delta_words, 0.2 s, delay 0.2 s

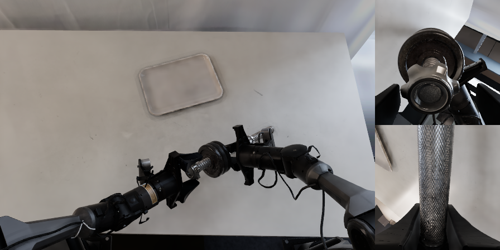R 98 825 278, -65 69 31, 22 56 -80, 24. L 12 760 212, 76 41 50, 8 -82 56, 78. Camera 930, -1 91 41, 100 1 0

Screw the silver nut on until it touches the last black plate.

R left 2 up 6 away 4 cw 1 tipleft 1 close 24 L left 7 down 7 away 1 tipnear 1 ccw 1 tipleft 1 open 1
